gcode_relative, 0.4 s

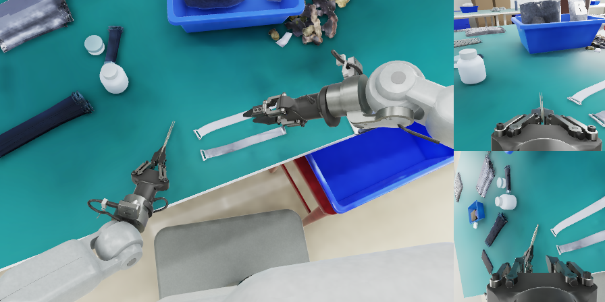R 415 -80 208, 20 74 -64, -17 -62 -77, 36. L 426 138 34, 84 -35 -42, -38 -93 0, 6. Camera 121 21 1040, 26 -4 -96, -15 -99 0

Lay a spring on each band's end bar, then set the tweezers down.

T1 G91 G1 X0.0 Y0.0 Z0.0 A0.0 B0.0 C0.0 S35.7
T2 G91 G1 X0.4 Y-0.3 Z-0.3 A0.0 B0.0 C0.0 S4.7
